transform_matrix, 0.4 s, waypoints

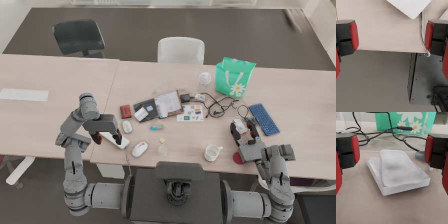R 610 -461 43, 97 21 -11, 22 -98 0, 106. L 376 431 160, -2 1 -100, -1 -100 -1, 106. Camera -147 21 1364, 53 3 -84, 6 -100 0
right matrix: 0.109 0.215 0.970 0.610 0.021 -0.977 0.214 -0.461 0.994 -0.003 -0.111 0.043; gripper: 0.106
left matrix: 1.000 -0.009 -0.016 0.376 -0.009 -1.000 0.007 0.431 -0.016 -0.007 -1.000 0.160; gripper: 0.106

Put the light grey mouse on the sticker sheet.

right matrix: 0.121 0.593 0.796 0.555 0.126 -0.804 0.581 -0.512 0.985 0.030 -0.172 0.172
left matrix: 1.000 -0.010 -0.015 0.376 -0.010 -1.000 0.007 0.431 -0.015 -0.007 -1.000 0.161
